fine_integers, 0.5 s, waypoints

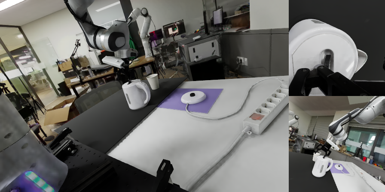R 587 262 182, -2 37 -93, 0 93 37, 88. Camera 26 -420 391, 66 66 -36, 58 -76 -30
58716,26238,18237,61,-30708,-5854,8754

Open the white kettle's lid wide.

58972,26332,17840,190,-30806,-6054,8775
